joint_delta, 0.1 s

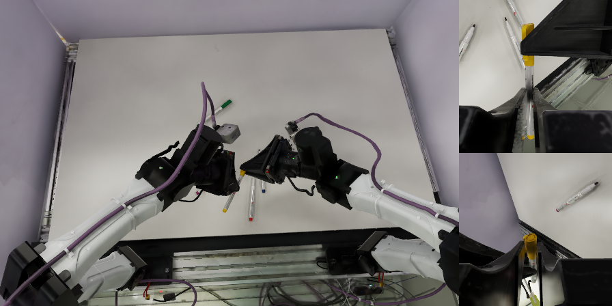R joints 38 78 36 9 -20 78, 233 -3 142, 41 76 -51, -25 -44 -86, 13. L joints -43 76 54 -30 17 -29, 187 34 148, 22 -62 -75, -41 -76 51, 9. Camera -9 60 884, 36 -2 -93, -5 -100 1

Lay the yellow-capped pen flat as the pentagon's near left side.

R491507509493504497487 L500492496488503511491
